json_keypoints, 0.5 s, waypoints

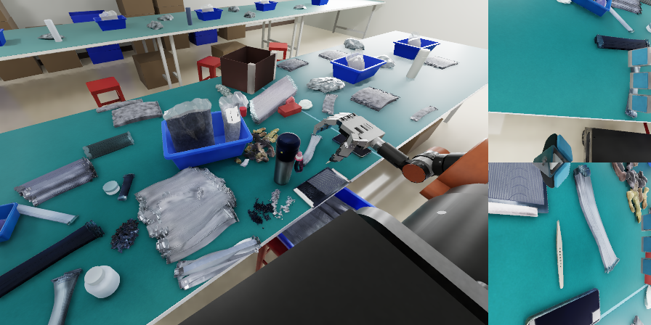R 493 -689 89, 20 5 -98, -81 57 -14, 119, tips -101 -40 148, -148 -180 139, -121 -199 136, -92 -217 133. L 289 569 192, 29 18 -94, 68 -73 7, 102, tips -103 47 144, -132 167 143, -104 184 141, -73 196 139. Base. Head -32 44. Camera 119 -31 649, 61 -38 -69, -53 -85 1
{"right": {"points": [469.3, -694.8, 206.0, 549.6, -728.9, 98.3, 437.2, -649.3, 79.0], "thumb": [-100.7, -40.4, 147.8], "index": [-148.3, -180.3, 138.6], "middle": [-120.5, -199.0, 135.8], "ring": [-92.2, -217.2, 133.3]}, "left": {"points": [253.8, 547.5, 304.7, 330.9, 525.0, 196.6, 247.4, 613.6, 187.6], "thumb": [-102.6, 46.6, 144.4], "index": [-131.9, 166.6, 142.9], "middle": [-104.2, 184.5, 141.2], "ring": [-72.7, 195.6, 138.9]}, "base": [0.0, 0.0, 0.000], "head": [-0.558, 0.768]}

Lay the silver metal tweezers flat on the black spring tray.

{"right": {"points": [444.1, -723.6, 170.0, 498.8, -751.0, 45.1, 379.3, -677.6, 55.8], "thumb": [-100.4, -40.8, 147.7], "index": [-148.1, -179.9, 138.7], "middle": [-120.1, -198.5, 136.0], "ring": [-91.7, -216.5, 133.6]}, "left": {"points": [253.7, 547.4, 304.8, 330.9, 524.7, 196.7, 247.5, 613.5, 187.6], "thumb": [-102.4, 47.3, 144.1], "index": [-131.4, 165.8, 143.0], "middle": [-103.7, 183.7, 141.4]}}
